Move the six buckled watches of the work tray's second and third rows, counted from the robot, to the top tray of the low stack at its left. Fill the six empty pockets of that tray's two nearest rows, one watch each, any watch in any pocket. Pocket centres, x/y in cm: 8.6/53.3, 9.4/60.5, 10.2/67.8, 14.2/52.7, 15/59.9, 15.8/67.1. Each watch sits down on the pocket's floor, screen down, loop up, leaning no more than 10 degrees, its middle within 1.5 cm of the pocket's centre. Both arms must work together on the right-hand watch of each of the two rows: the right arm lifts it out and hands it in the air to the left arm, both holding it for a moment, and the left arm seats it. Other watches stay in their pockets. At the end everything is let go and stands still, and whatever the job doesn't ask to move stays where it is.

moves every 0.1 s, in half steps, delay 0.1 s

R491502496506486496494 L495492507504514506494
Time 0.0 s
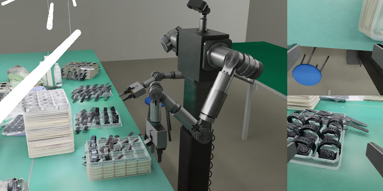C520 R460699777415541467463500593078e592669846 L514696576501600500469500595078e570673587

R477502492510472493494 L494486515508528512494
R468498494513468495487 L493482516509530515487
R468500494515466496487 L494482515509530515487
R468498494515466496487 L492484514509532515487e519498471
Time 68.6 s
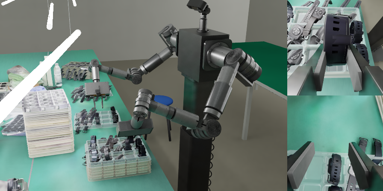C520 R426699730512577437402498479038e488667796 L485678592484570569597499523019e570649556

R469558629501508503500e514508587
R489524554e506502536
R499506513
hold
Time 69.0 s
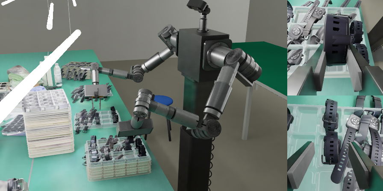C520 R422707746509577437402497483038e490669811 L485678592484570569597499523019e570650556

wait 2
R500506500 L500512500
R501512498 L500524500497498501500
R501514498 L502528501
R503516499 L504528502
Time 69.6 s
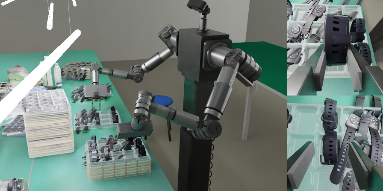C520 R421708746509577437402497483038e490669811 L485682592483571569597500524019e571651556

R503516499 L502528501
R503516499 L500530500
R500516500 L500528500
R500516500 L502530501
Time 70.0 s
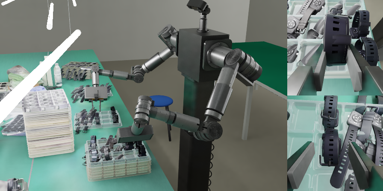C520 R421711746509577437402497483038e491670811 L485688592483571569597500524019e572653557

R502514501 L501530503
R502514501 L502528501
R500516500 L502528501
R501518498 L500530500
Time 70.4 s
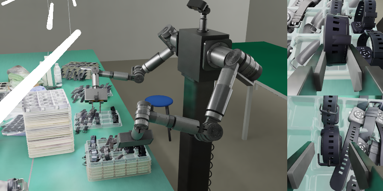C520 R421714746509577437402497483038e491670811 L485693592483571569597500524019e573655558

R503512499498500499494 L500524500
R502508501498500499494 L502518501
R500504500500500500487 L501512503
R500502500500500500487 L500510500
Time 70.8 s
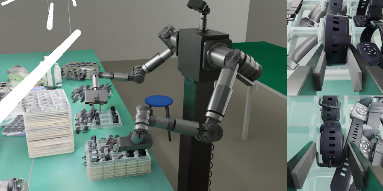C520 R422716746509577436402497483027e492670811 L485697592483571569597500524019e573656559

R500500500500500500487 L500506500500500500519
R500500500500500500487 L500502500500500500519
R500494500500500500489 L500500500500500500507
R502490501500500500489
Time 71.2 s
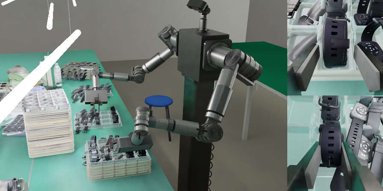C520 R422716746509577436402497482019e492670811 L485698592483571569597500524038e573656559

R502480501500500500494 L500488500
R502474501500500500494 L500478500
R500472500500500500494 L500472500
R500472500500500500504 L500472500
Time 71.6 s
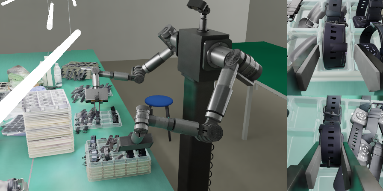C520 R423712746510577436402498482019e491670811 L485695592484571569597499524038e573655559

R498470499 L498472499
R497472501 L498472499
R498472499 L498470499
R498470499 L501470498
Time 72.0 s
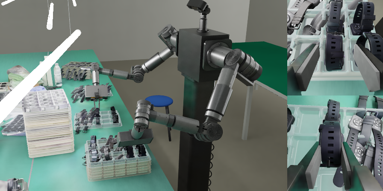C520 R423705746510577436402498482019e490669811 L485688593484571569597499524038e572653558

R498470499 L501470498500500500540
R497472501 L498472499500500500540
R499472502 L498472499500500500523
R500472500 L498472499
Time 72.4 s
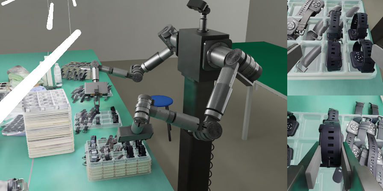C520 R423700746510577436402498482019e489668811 L485683593484571569597499523079e571652557

R498484499 L498484499
R498494499 L498494499
hold
hold
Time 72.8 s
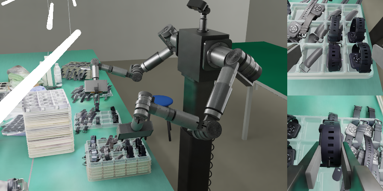C520 R423698745509577436402497482019e488667809 L485681592484571569597499523079e570651556

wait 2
R501500487e501500494
R507500449e499502478
R520496400502500496500e496500455
R537490352e493498431
R552482318503498499500e494494414
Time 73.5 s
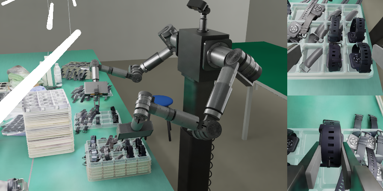C520 R427697722510577437401500485019e487666799 L485681592484571569597499523079e570651556

R575474291503496499500e495488402
R598464279502494501500e497482394
R620460280502494501500e502478392
R639454284498492504500e507474391
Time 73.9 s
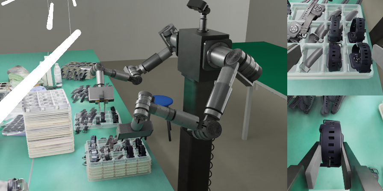C520 R448690677511578438401501484019e487663780 L485681592484571569597499523079e570651556

R652454305498492505500e512472398
R656460335498492504500e514470408
R649464360498492505500e516470420
R631470392498492505500e514474434
